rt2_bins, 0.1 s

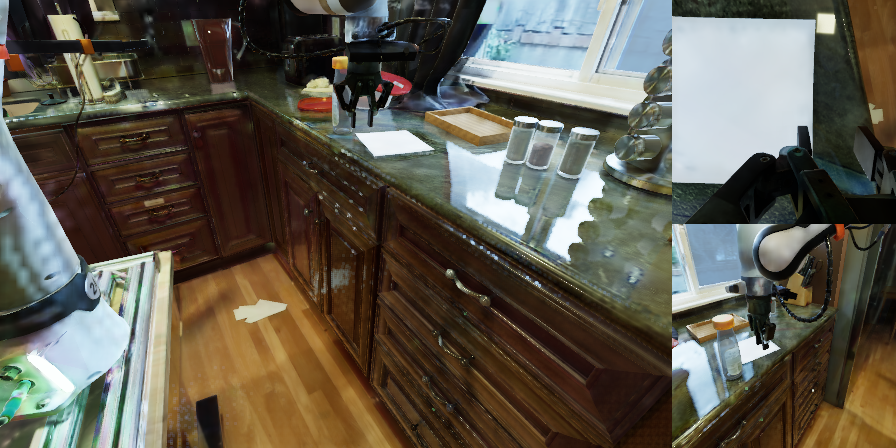R 583 314 58, -2 1 -100, -99 16 2, 39. Camera 247 -413 293, 28 78 -55, 94 -35 -2

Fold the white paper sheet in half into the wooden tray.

0 128 128 128 128 128 127 140
